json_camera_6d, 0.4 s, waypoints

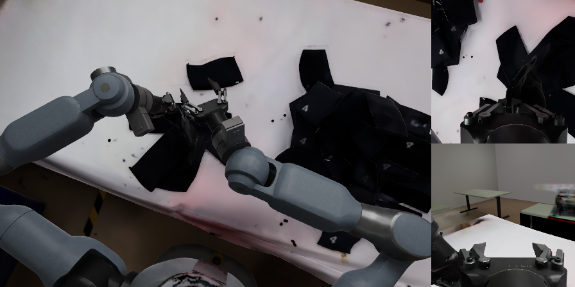R -55 -156 869, -42 -73 53, 90 -37 21, 79. L -116 -103 992, 38 1 92, -84 43 34, 9. Camera 1228, 0 -34 -94
{"right": {"position": [-0.055, -0.156, 0.869], "rotation": [-0.047, -0.568, -0.821, 0.904, -0.374, 0.207], "gripper": 0.079}, "left": {"position": [-0.116, -0.103, 0.992], "rotation": [0.396, 0.902, -0.170, -0.836, 0.431, 0.341], "gripper": 0.009}}

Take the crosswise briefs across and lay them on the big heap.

{"right": {"position": [-0.073, -0.029, 0.945], "rotation": [-0.231, -0.768, -0.597, 0.915, -0.379, 0.135], "gripper": 0.080}, "left": {"position": [-0.116, -0.103, 0.992], "rotation": [0.395, 0.903, -0.169, -0.837, 0.429, 0.340], "gripper": 0.000}}
